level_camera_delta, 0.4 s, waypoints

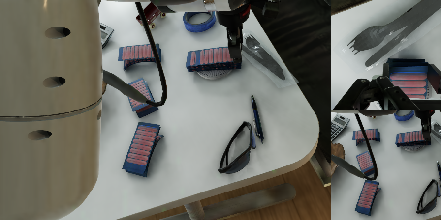R 14 673 654, 0 100 0, -13 0 -99, 56. Camera 717, -21 78 59, 97 25 0

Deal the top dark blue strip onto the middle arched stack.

R500480500500499500488
